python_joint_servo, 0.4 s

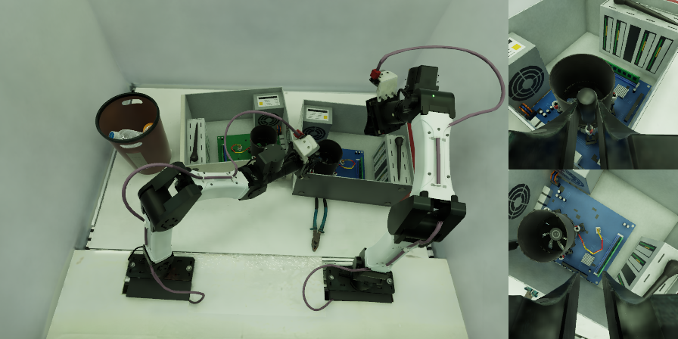R joints -7 97 108 -70 -22 -27, 381 -300 280, 52 31 -80, 46 -89 -5, 24. L joints -54 108 64 38 4 2, 323 -151 196, 53 -84 -10, -84 -54 -2, 17. Camera -170 11 990, 48 3 -88, 6 -100 0
right.servo_j([-0.123, 1.693, 1.883, -1.226, -0.379, -0.474])
right.gripper.move(0.024)
left.servo_j([-0.939, 1.877, 1.109, 0.660, 0.063, 0.035])
left.gripper.move(0.017)

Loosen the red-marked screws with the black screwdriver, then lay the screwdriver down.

left.servo_j([-1.091, 1.922, 1.144, 0.663, -0.482, -0.061])
left.gripper.move(0.000)
